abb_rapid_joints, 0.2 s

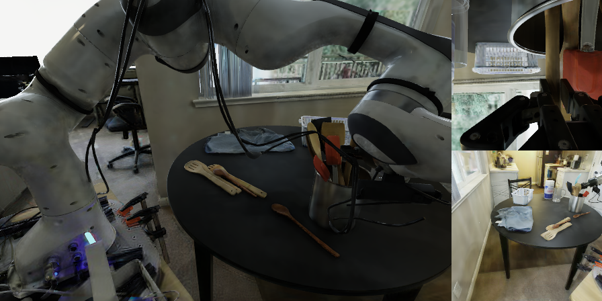R joints -23 49 -39 -84 90 86 -124, 618 -390 205, 67 60 -45, -66 75 2, 18. Camera 5 -560 477, 59 68 -44, 75 -67 -2
MoveAbsJ [-22.6,48.8,-39.3,-83.8,90.4,86.4,-123.8], vmax, fine, tool0;
g_MoveTo 17.6;

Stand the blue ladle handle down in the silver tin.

MoveAbsJ [-23.9,51.3,-38.2,-82.3,92.2,87.8,-125.1], vmax, fine, tool0;
g_MoveTo 0.0;
